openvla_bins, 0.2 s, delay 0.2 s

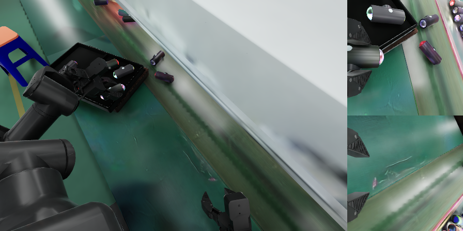R 147 272 608, -11 -15 98, 98 -16 9, 64. L -262 -118 810, 33 -1 94, 48 86 -16, 47. Camera 764, 0 -52 -85

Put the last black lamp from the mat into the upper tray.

128 128 128 128 128 128 153 120 133 147 122 119 126 24
